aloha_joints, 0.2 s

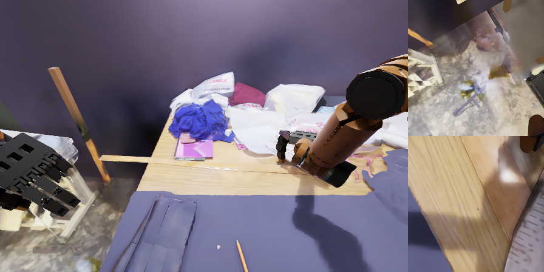R joints 10 87 86 85 63 -56 -19, 702 -424 15, -13 16 -98, -27 94 19, 150, tips -97 -48 166, -185 -206 112, -162 -231 108, -37 -90 43, -19 -109 35. L joints -71 -31 -138 95 -151 -109 -99, 397 471 139, 2 11 -99, 22 -97 -11, 101, tips -97 62 158, -140 167 148, -116 190 146, -37 90 42, -18 109 35. Torso joints 611. Base. Camera 92 0 601, 80 0 -60, -1 -100 0
[-1.240, -0.542, -2.412, 1.654, -2.632, -1.910, -1.731, 0.67, -0.097, 0.062, 0.158, -0.140, 0.167, 0.148, -0.116, 0.190, 0.146, -0.037, 0.090, 0.042, -0.018, 0.109, 0.035, 0.172, 1.515, 1.509, 1.477, 1.093, -0.980, -0.324, 1.00, -0.097, -0.048, 0.166, -0.185, -0.206, 0.112, -0.162, -0.231, 0.108, -0.037, -0.090, 0.043, -0.019, -0.109, 0.035, 0.611, 0.000, 0.000, 0.000]

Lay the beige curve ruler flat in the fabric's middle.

[-1.240, -0.542, -2.412, 1.654, -2.632, -1.910, -1.731, 0.66, -0.098, 0.062, 0.159, -0.140, 0.167, 0.147, -0.116, 0.190, 0.146, -0.037, 0.091, 0.043, -0.018, 0.109, 0.035, 0.171, 1.519, 1.494, 1.490, 1.071, -0.987, -0.299, 1.00, -0.097, -0.048, 0.166, -0.185, -0.206, 0.111, -0.161, -0.231, 0.109, -0.037, -0.090, 0.043, -0.019, -0.109, 0.035, 0.611, 0.000, 0.000, 0.000]
